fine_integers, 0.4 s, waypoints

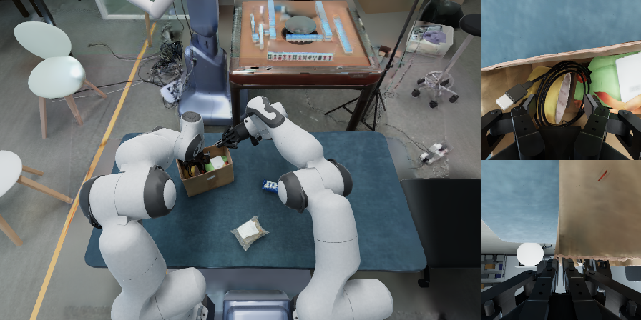R 670 147 163, -21 85 -48, -97 -23 2, 5. L 571 257 116, -3 11 -99, 22 -97 -11, 60. Camera -101 7 1182, 56 4 -83, 3 -100 -2
66979,14720,16336,-17704,14276,10694,478,57086,25735,11572,-30093,-3434,319,5969

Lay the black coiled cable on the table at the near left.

66992,14738,15942,-17698,14307,10676,20,57143,23613,12008,-30686,-4868,67,5955
